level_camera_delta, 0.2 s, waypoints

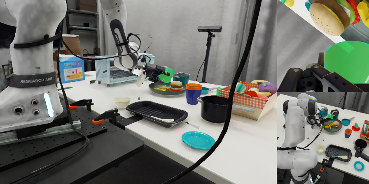R 181 216 1071, 94 34 5, -28 68 68, 78. Camera 296, 0 28 96, 100 0 0

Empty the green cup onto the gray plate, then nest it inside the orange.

R499497499500500500460
